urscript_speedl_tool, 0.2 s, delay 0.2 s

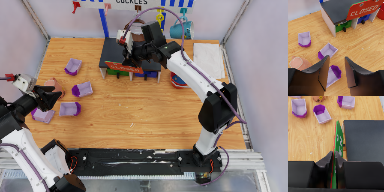R -78 607 475, -87 46 17, 13 -12 98, 5. L -333 594 326, 50 21 84, 86 1 -51, 34. Camera 855, 1 89 46, 100 -2 0

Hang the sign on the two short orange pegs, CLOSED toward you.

speedl(in_tool([0.063, 0.051, 0.027, 0.14, 0.17, -0.13]), a=5) # right
rq_move(255) # right
speedl(in_tool([0.000, 0.000, 0.000, 0.00, 0.00, 0.00]), a=5) # left
rq_move(152) # left
